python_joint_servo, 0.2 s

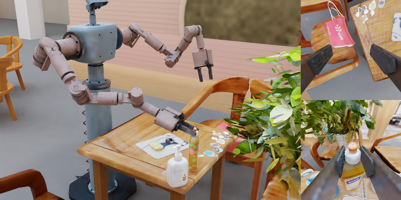R joints -38 80 38 -56 -12 31 59, 810 -207 217, 95 11 -29, 12 -99 0, 29. L joints -141 -72 113 -93 -37 116 -9, 574 430 287, 28 -10 -96, -34 -94 0, 82. Camera 1412 -1486 888, -52 78 -34, 83 56 0
right.servo_j([-0.656, 1.399, 0.666, -0.981, -0.210, 0.542, 1.035])
right.gripper.move(0.029)
left.servo_j([-2.468, -1.262, 1.969, -1.624, -0.644, 2.020, -0.166])
left.gripper.move(0.082)

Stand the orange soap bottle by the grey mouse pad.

right.servo_j([-0.643, 1.386, 0.659, -1.004, -0.190, 0.556, 1.026])
right.gripper.move(0.015)
